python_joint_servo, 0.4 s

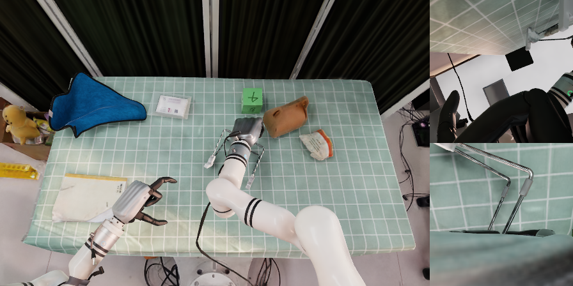R joints 86 -116 38 -49 12 73 -90, 540 -93 64, 6 -1 -100, 100 -4 6, 0, tips -12 102 108, -29 107 133, -35 81 90, -47 85 70, -64 83 60. L joints -24 -86 2 -90 94 71 -12, 324 130 118, -12 -96 -25, 90 -21 38, 104, tips 42 64 139, 53 159 136, 46 80 79, 61 79 68, 78 78 56. Camera 210 7 847, 38 0 -93, 3 -100 1
right.servo_j([1.503, -2.031, 0.669, -0.849, 0.209, 1.267, -1.565])
right.gripper.move(0.000)
right.move_thumb(-0.012, 0.102, 0.108)
right.move_index(-0.029, 0.107, 0.133)
right.move_middle(-0.035, 0.081, 0.090)
right.move_ring(-0.047, 0.085, 0.070)
right.move_little(-0.064, 0.083, 0.060)
left.servo_j([-0.417, -1.495, 0.028, -1.575, 1.643, 1.243, -0.217])
left.gripper.move(0.104)
left.move_thumb(0.042, 0.064, 0.139)
left.move_index(0.053, 0.159, 0.136)
left.move_middle(0.046, 0.080, 0.079)
left.move_ring(0.061, 0.079, 0.068)
left.move_little(0.078, 0.078, 0.056)

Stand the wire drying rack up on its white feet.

right.servo_j([1.577, -1.851, 0.750, -1.169, 0.445, 1.507, -1.661])
left.gripper.move(0.103)
